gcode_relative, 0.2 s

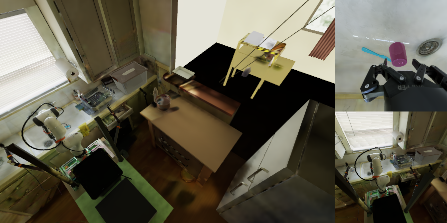R 607 68 -97, 42 9 -90, -20 98 0, 84. Camera -1226 -92 1649, 43 -48 -77, -74 -67 0

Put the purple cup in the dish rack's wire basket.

G91 G1 X2.4 Y0.8 Z-5.3
